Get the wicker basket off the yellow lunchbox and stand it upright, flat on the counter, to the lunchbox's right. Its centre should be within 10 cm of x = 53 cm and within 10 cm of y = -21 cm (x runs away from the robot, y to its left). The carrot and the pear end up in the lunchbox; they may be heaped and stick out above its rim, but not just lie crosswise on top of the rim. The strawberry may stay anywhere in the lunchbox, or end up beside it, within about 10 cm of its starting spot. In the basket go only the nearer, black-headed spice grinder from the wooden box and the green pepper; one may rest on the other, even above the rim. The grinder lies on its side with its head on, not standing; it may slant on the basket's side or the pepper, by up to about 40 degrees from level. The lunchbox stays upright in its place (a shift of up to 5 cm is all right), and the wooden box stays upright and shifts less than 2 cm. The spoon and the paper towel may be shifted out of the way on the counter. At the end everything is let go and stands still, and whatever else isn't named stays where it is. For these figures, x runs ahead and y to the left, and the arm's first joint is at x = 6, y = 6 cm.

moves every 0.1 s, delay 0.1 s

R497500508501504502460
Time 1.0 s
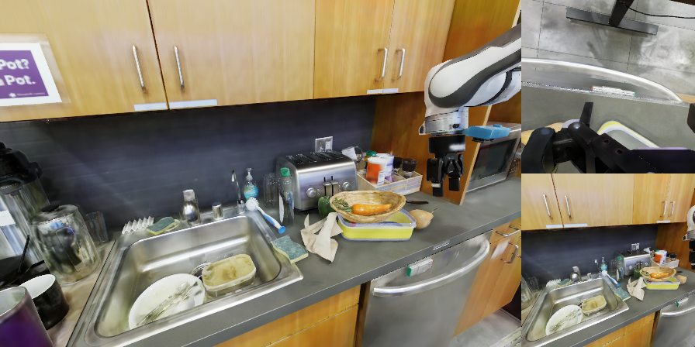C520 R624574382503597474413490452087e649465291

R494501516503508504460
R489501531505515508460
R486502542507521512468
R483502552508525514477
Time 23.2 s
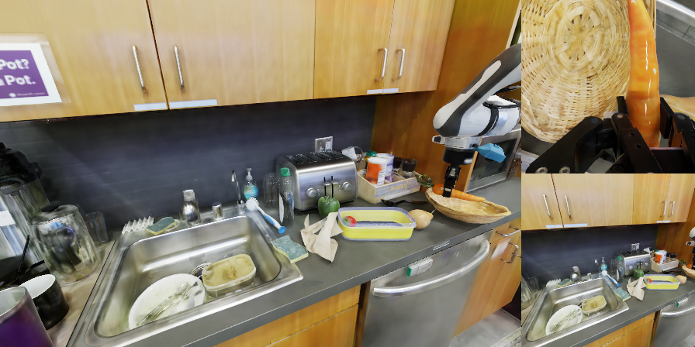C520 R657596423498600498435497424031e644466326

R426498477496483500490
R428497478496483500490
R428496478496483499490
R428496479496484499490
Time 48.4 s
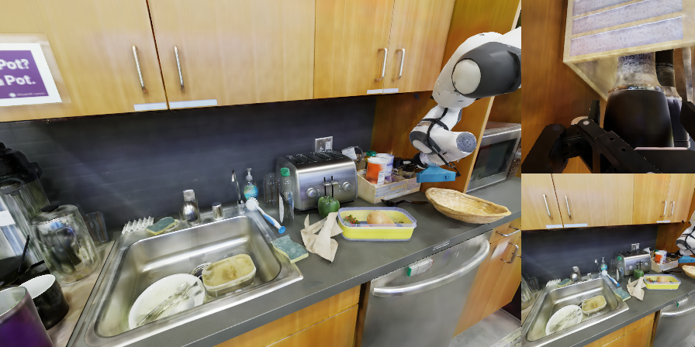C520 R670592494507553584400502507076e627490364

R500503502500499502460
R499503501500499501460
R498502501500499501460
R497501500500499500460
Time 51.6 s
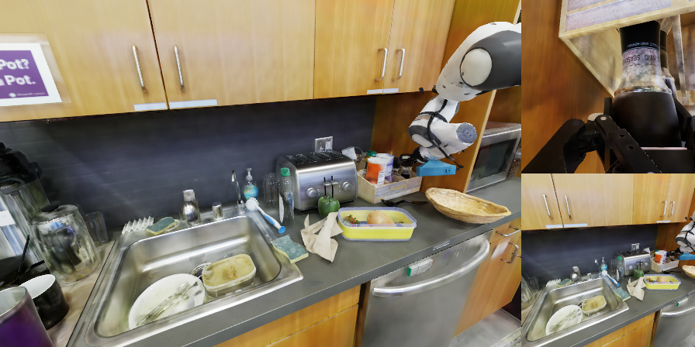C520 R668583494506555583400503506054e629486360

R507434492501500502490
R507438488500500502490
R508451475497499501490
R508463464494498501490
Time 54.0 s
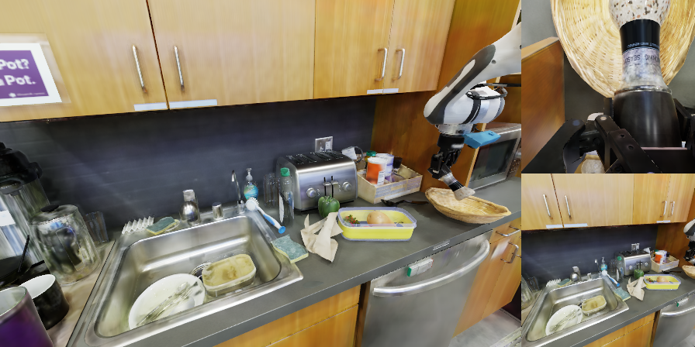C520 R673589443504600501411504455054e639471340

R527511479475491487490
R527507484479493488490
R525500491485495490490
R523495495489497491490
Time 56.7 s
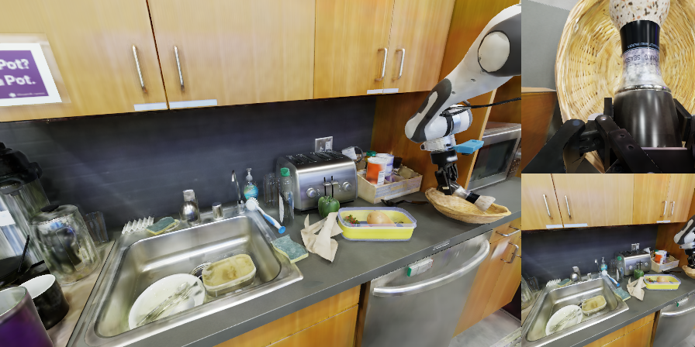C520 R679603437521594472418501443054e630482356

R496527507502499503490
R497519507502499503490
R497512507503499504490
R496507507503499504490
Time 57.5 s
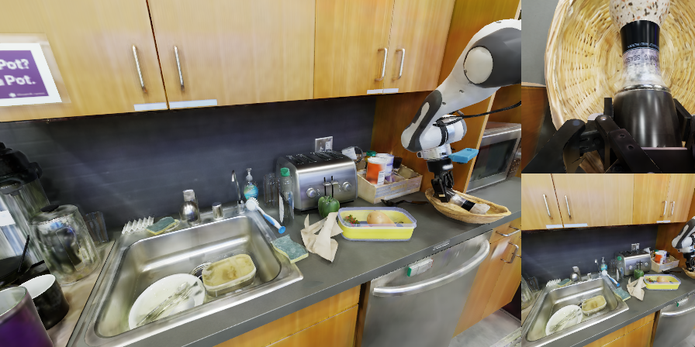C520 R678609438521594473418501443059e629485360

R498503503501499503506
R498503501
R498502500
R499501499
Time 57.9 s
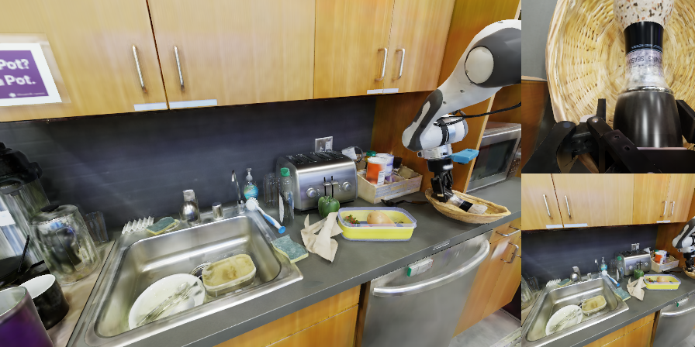C520 R678610439519595474419500442065e630485360

R499501499
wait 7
R501487497
R502474495
R495454491501501500522
R487437486502502501522
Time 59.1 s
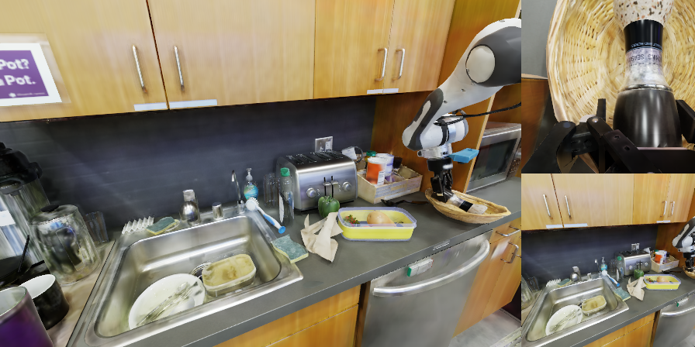C520 R678607439518595475418500442067e630483357

R462442482504503502520
R440455478507505503511
R425471474509506504500e515464439
R420481472510506504500e519468440
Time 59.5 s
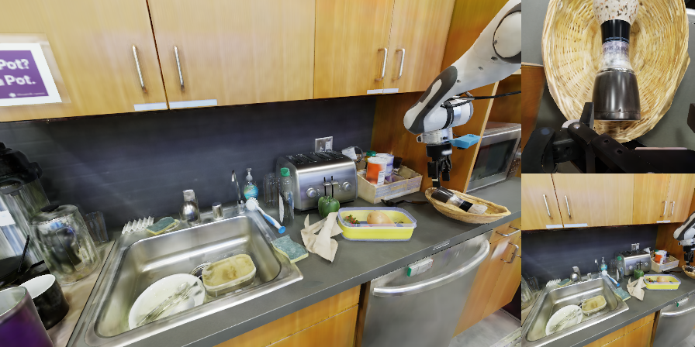C520 R665593438513597481417500445087e632475346

R420485474511507505500
R421485475512507505500
R422485478512507505500
R422485480513507505500
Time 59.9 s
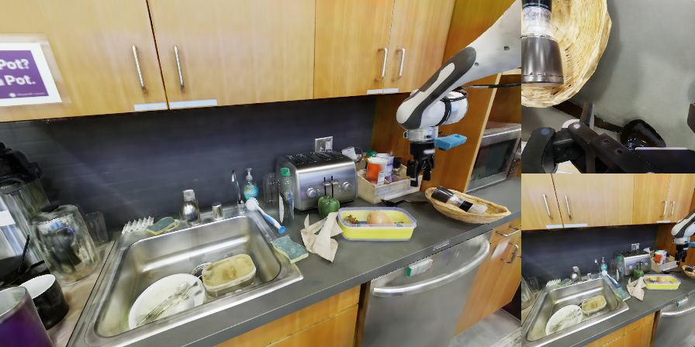C520 R640589433506599491414501450087e635469334

R422487483513507505500
R423489484513508505500
R424491487512508505500
R425492489512508505500
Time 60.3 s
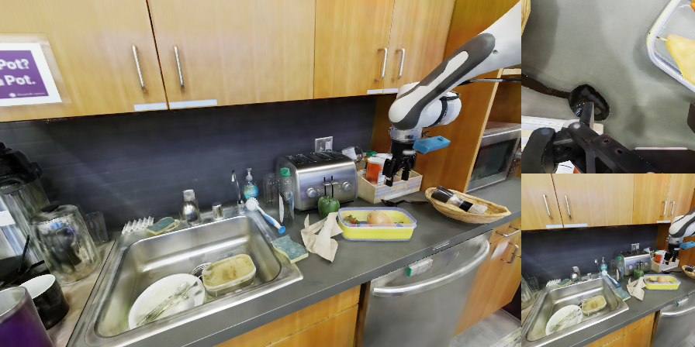C520 R615586431499600504410501456087e638466325

R425494492512507505500
R425495494512507505500
R425497496512507505500
R425498498511508505500
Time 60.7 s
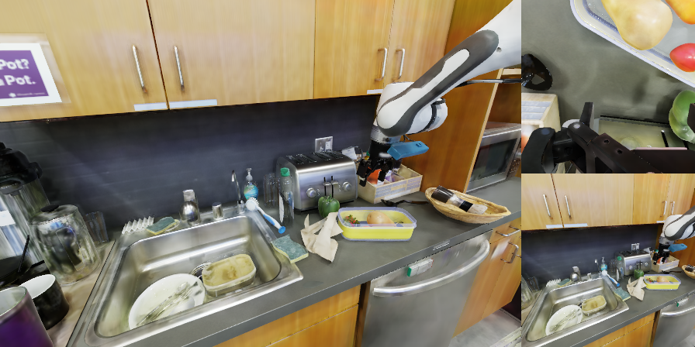C520 R590584430492598517408499461087e636465323

R428499501511508504500
R432502504510507503500
R445504505508506502500
R457505507507505501500
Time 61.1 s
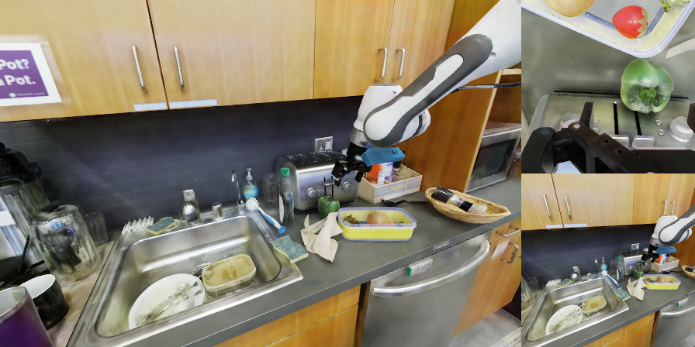C520 R569583428487595528406497466087e632466323

R475505508504504499500
R488504508502503498500
R495503507501502498500
R498502506
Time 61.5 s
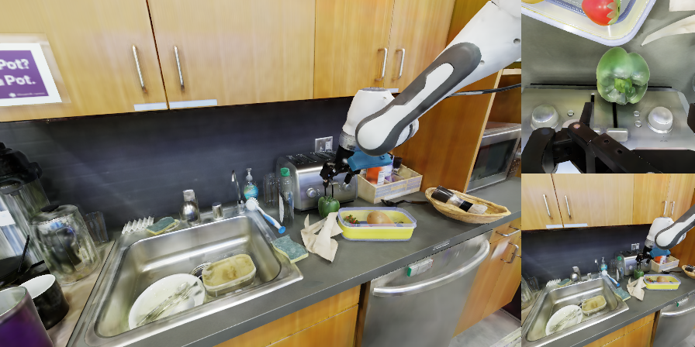C520 R563583429486594531405496469087e628467325

R499503504
R499503504
R499503503
R499503503
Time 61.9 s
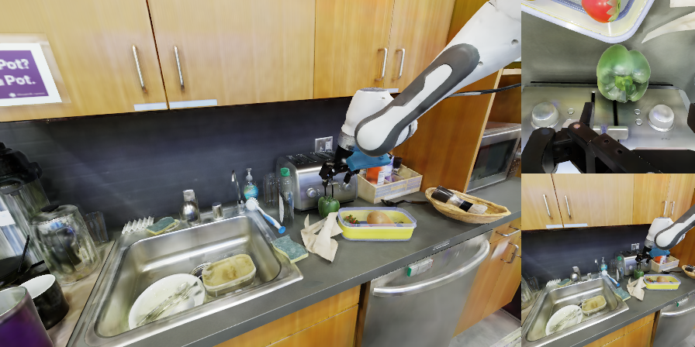C520 R562583430487594532405497469087e628467325

R500502502
hold
hold
R501499499
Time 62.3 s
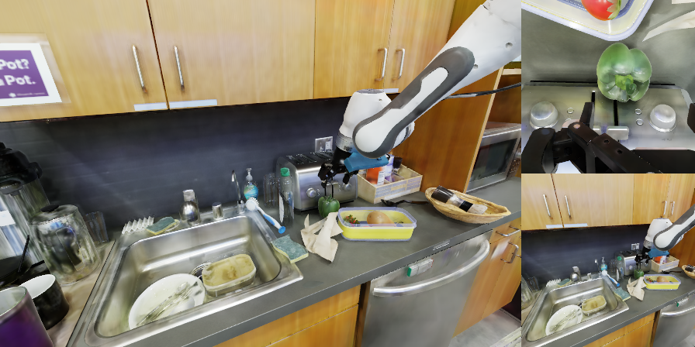C520 R562584431488594532405498470087e627467326

R501499498
R501499498
R501499498
R501499498
R501499498
R501499498
R501499498
R500498499
R500508501502499500500
R500519504503499500500
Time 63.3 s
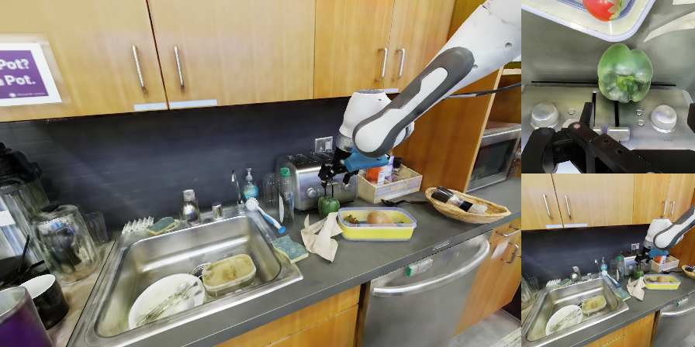C520 R562584431488594532405499469087e626468327

R500534507505498501500
R499547511507497501500
R499550513506498501500
R498547515505498501500
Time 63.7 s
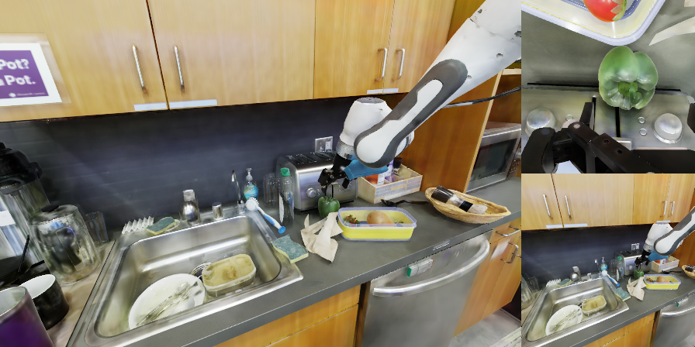C520 R562593432488593536406500467087e622469330

R496539516503499501500
R496532516
R495528518
R494527518
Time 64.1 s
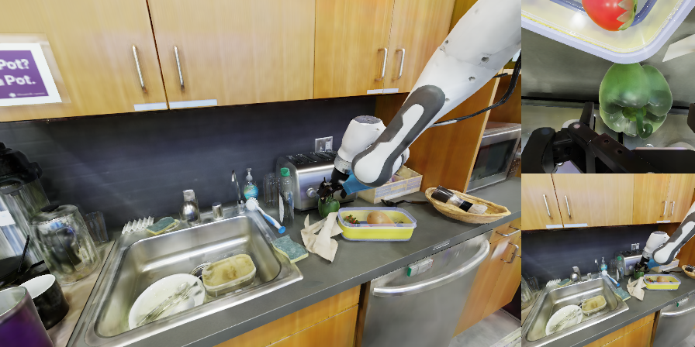C520 R562603434488592537406501467087e615473335

R494527517
R495527517
R496521514
R497515511
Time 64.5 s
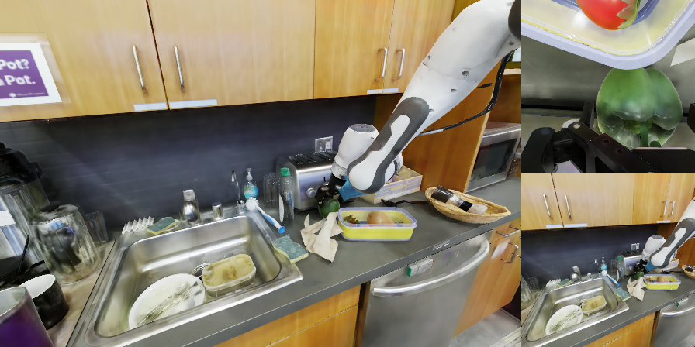C520 R561609437488592537406501467087e612476339

R498509509
R498506507
R499505505
R500504503
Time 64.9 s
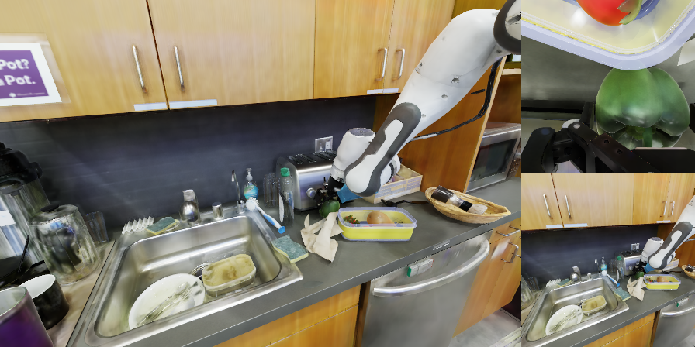C520 R560610439487592538406500467087e610478342

R500502501501500500460
R500501500501500500460
R500499499500500500460
R500499499500500500460
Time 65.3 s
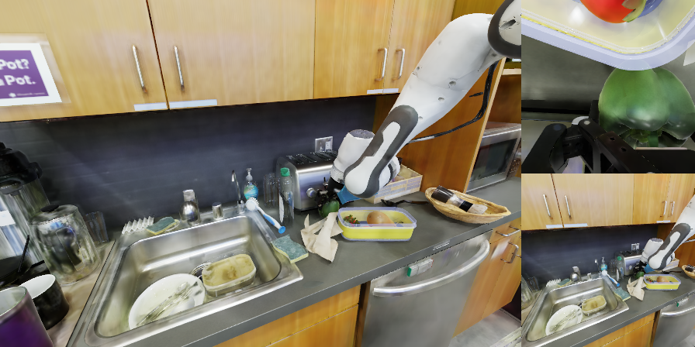C520 R560611440486591538406500466071e610479342

R501500499500500500460
R501500499500500500460
R501500499500500500460
hold
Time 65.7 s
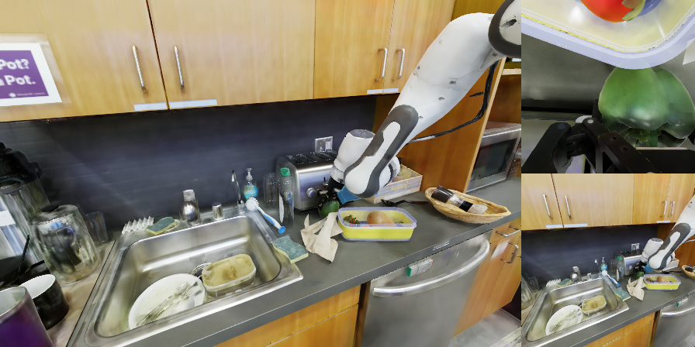C520 R560611440486591538406500466071e610478341

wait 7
R503489494
R505478489
R509462484
R511448479
R515437475
R519432474
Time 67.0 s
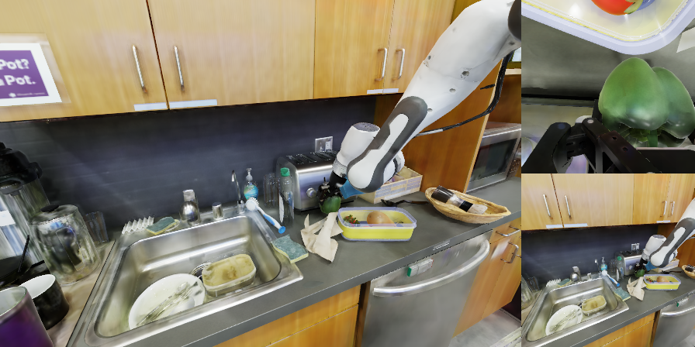C520 R562601438486591540406500466071e616474336

R534437473496500499490
R548445474495499499490
R565463476493498498490
R576477478491495497490
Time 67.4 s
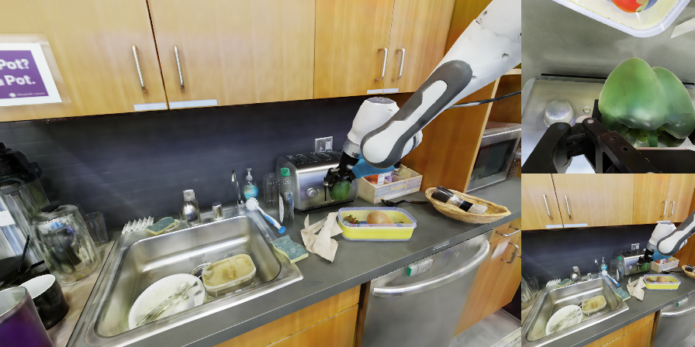C520 R572585434486592537406500465071e629467326

R582487480490494497490
R582492482490494498490
R580493483490494499490
R578493483490494499490
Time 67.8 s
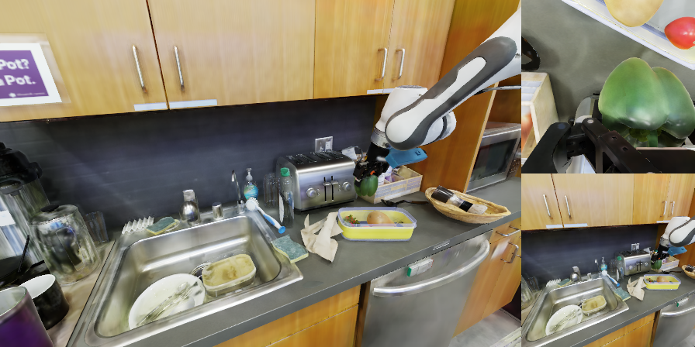C520 R597584431488595528408500461071e642465319

R577492483490494499490
R576492484490494499490
R576492485490494499490
R577493487491494499490
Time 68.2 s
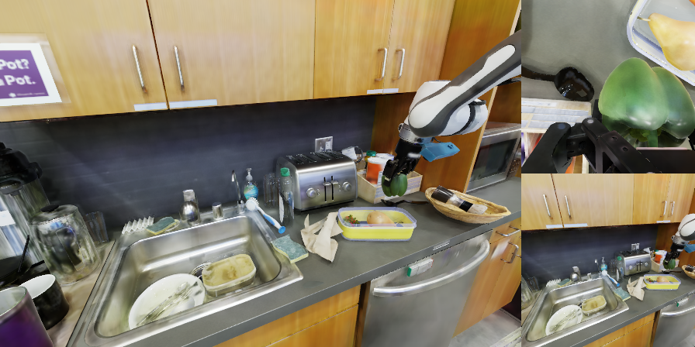C520 R621584427489598517411498455071e650465315

R578492489491494499490
R579492492491494498490
R580491493490494498490
R580492494490494498490
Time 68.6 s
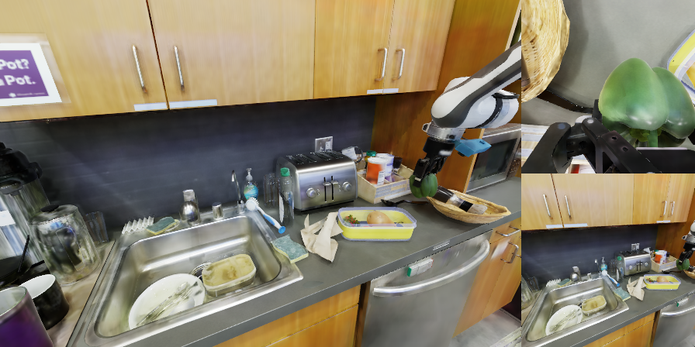C520 R644585424489599508414494450071e655465313

R578493495491495497490
R576495497491496496490
R563496499492497496490
R551496500493497496490
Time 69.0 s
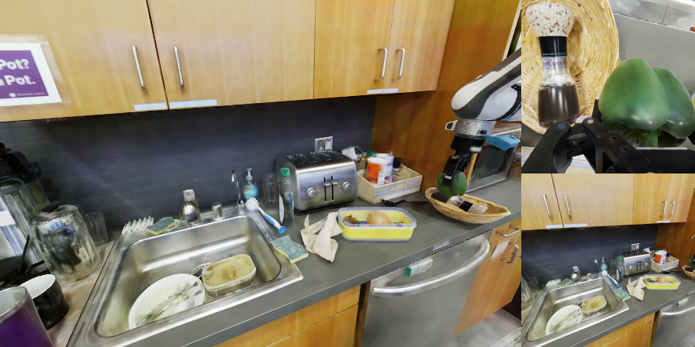C520 R665584421489599500417491446071e655466315

R533496502494498496490
R520495503496500496490
R512495503497501496490
R509495503497501497490
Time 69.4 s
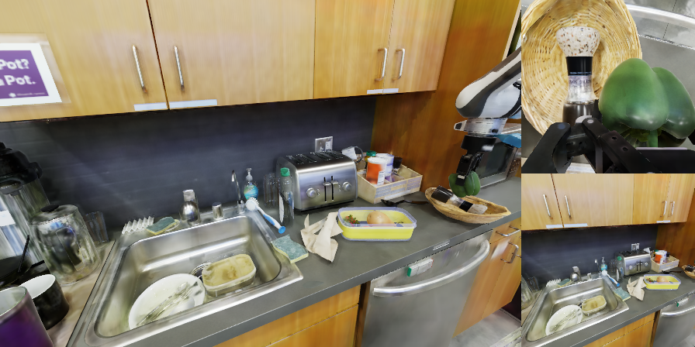C520 R672585421491600497418491444071e653466318

R508494502498501498490
R508493502
R507494502
R505496501
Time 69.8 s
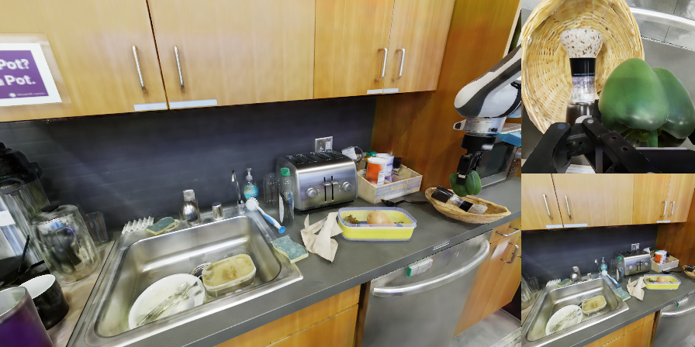C520 R673583422492600496417491444071e652466319

R504499500
R502500499
hold
hold
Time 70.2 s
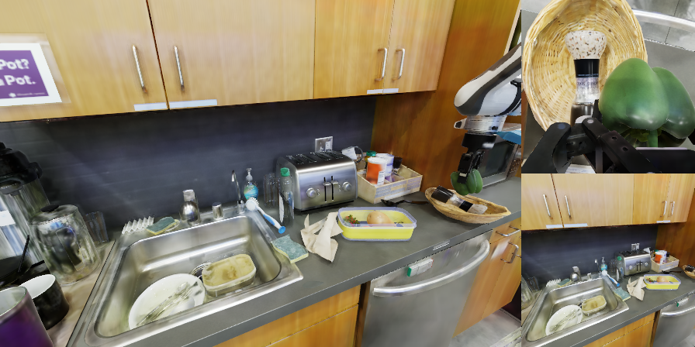C520 R674583422492600495417491445071e651466321

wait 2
R500511502
R501522504500499499490
R502534506
R503544508502498498490
R504545507502498497490
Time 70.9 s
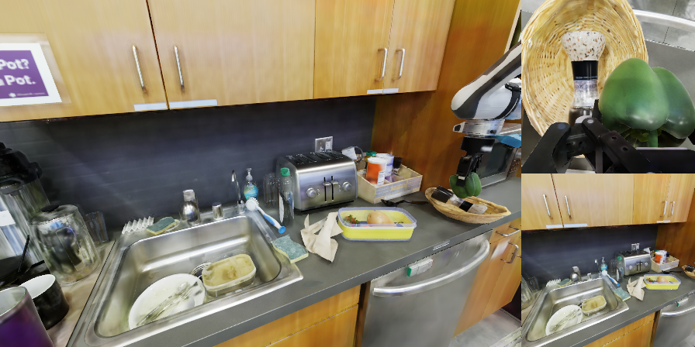C520 R673589422491599495417490445071e647466325

R505542506502498496490
R505535505501498497490
R503530505502498498490
R503521504
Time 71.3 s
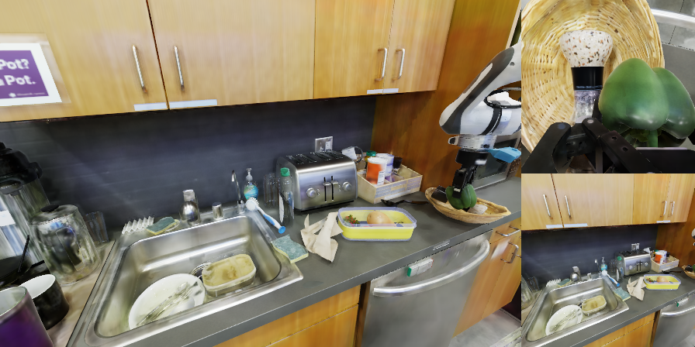C520 R673599423493600494417491445071e640469334

R503513504
R502507503
R501503503503499501490
R500502503503499501516
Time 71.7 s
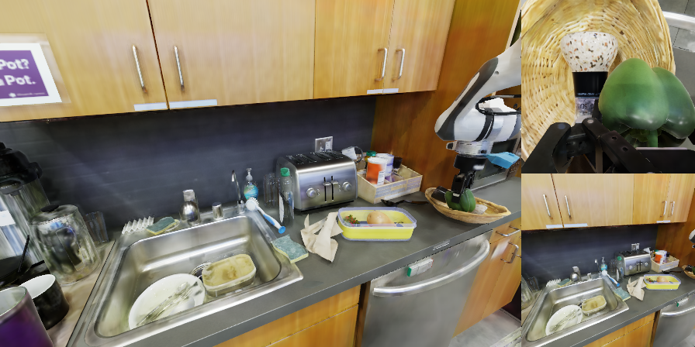C520 R674602423495600493417492444071e637470337

R500502503503499501516
R500502503502499500516
R499502501502499500511
hold
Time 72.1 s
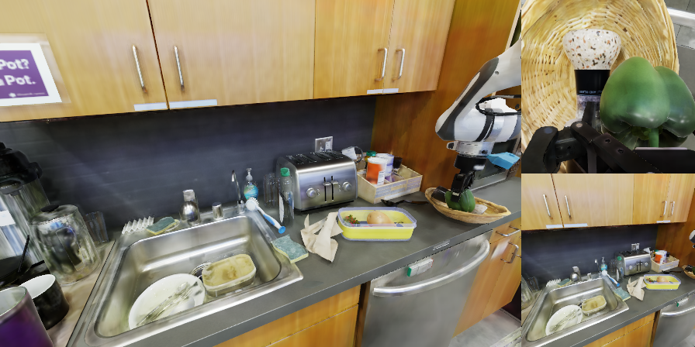C520 R674602424495600495418493443087e637470337

hold
hold
hold
hold
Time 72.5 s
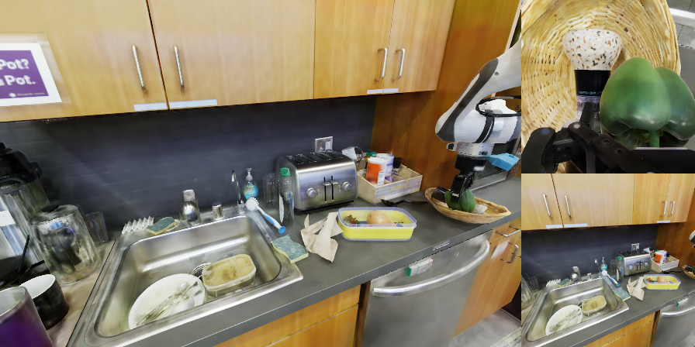C520 R674603424495600496418493443087e637470337

R499498500
hold
R499498500
R499498500
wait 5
